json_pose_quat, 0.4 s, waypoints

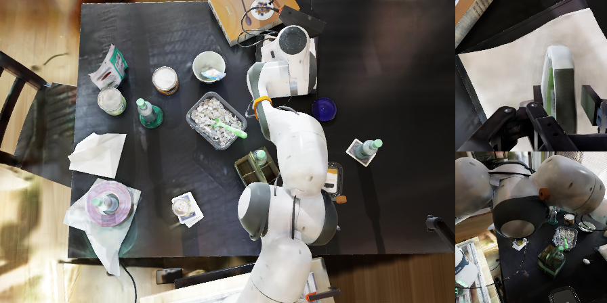R 789 -346 145, 30 -22 -93, -61 -80 0, 42. Camera 283 -24 1352, 18 -4 -98, -20 -98 0
{"arm": {"position": [0.789, -0.346, 0.145], "rotation": [0.059, 0.931, -0.314, 0.178], "gripper": 0.042}}

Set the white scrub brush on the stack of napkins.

{"arm": {"position": [0.778, -0.339, 0.218], "rotation": [0.059, 0.929, -0.318, 0.179], "gripper": 0.047}}
